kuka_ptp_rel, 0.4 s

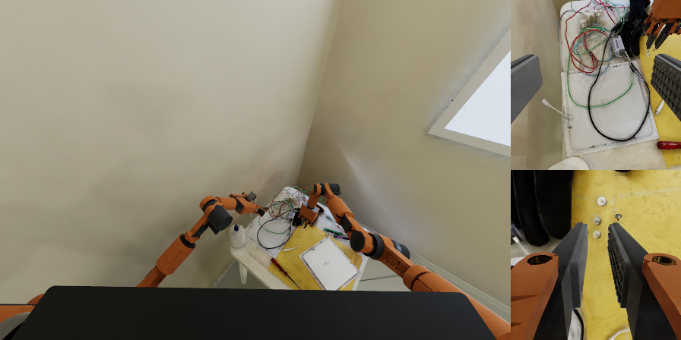R joints 144 -93 -72 -15 -19 68 43, 554 -269 51, 1 -1 -100, -70 -71 0, 15. L joints -98 -103 138 -103 5 73 -3, 520 -15 303, 49 -50 -71, -71 -70 0, 73. Torso joints 120. Base. Camera 56 -2 975, 72 1 -70, 2 -100 -1

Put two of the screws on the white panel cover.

R: PTP_REL {A1 2.76, A2 1.28, A3 -3.06, A4 6.71, A5 2.86, A6 -2.99, A7 1.41}
R: GRIP(13.6)
